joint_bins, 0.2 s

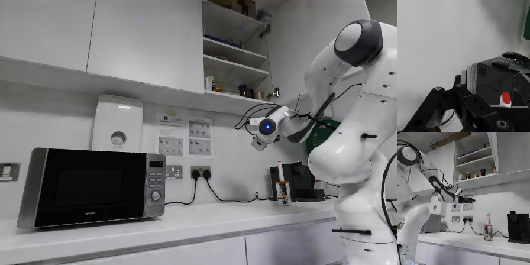R joints 1 -37 -11 -149 -125 138 -54, 505 -183 356, 75 -66 1, -66 -75 0, 66. Camera -344 620 131, 88 -39 25, -40 -92 -2

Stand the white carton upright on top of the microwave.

130 118 128 141 144 153 102 191
